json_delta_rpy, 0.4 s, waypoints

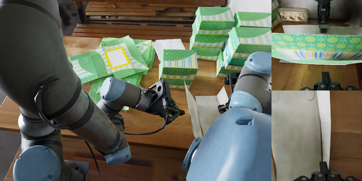R 279 -322 68, -1 -10 -100, 4 -99 9, 2. L 263 -116 116, 10 -80 -59, -99 -13 1, 0. Camera -104 4 768, 58 8 -81, 9 -100 -3

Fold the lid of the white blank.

{"right": {"position": {"x": -0.3, "y": 0.1, "z": 0.0}, "rotation": {"roll": -0.1, "pitch": 0.0, "yaw": 0.2}, "grip": 0.00}, "left": {"position": {"x": 3.8, "y": -60.9, "z": 6.6}, "rotation": {"roll": -0.4, "pitch": -1.1, "yaw": -3.0}}}
